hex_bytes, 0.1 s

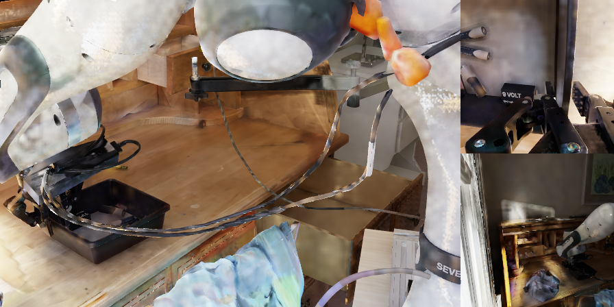R -289 488 820, -2 96 27, -67 19 -71, 27. Camera 715, 0 40 91, 100 0 0

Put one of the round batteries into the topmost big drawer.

800800800800800800A2C
